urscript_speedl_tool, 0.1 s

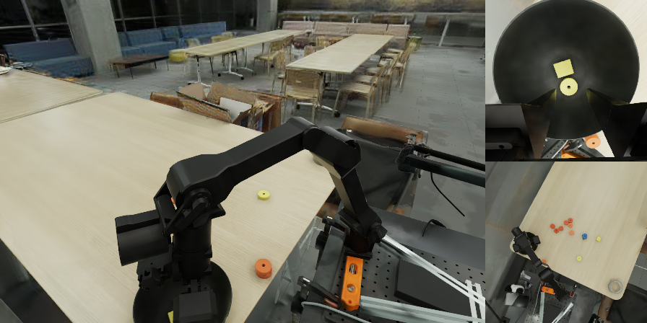R -88 460 287, -8 100 -2, -19 0 98, 49. Camera 515, 0 52 85, 100 0 0

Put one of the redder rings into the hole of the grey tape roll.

speedl(in_tool([0.072, 0.181, -0.135, -0.04, 0.19, 0.18]), a=5)
rq_move(109)
